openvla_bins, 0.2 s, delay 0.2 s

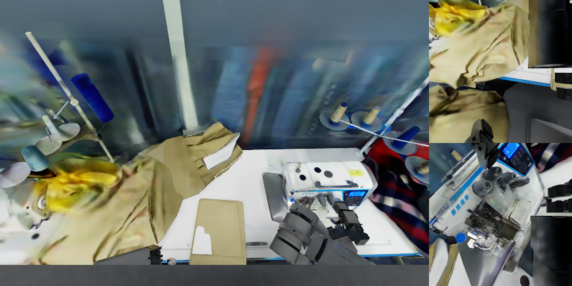R 403 247 710, 12 -59 80, 13 -79 -60, 115, tips -104 -18 160, -175 -140 145, -154 -164 147, -51 -80 43, -35 -101 41. L -234 407 574, -51 42 75, 49 -58 65, 139, tips -106 18 159, -183 167 132, -160 190 133, -47 83 40, -29 104 40. Base. Camera 852, 0 -65 -76

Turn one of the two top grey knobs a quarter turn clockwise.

131 130 129 128 132 128 179 128 128 128 128 128 128 128 128 128 128 128 128 128 128 128 128 128 128 128 128 128 209 128 128 128 128 128 128 128 128 128 128 128 128 128 128 128 128 128 128
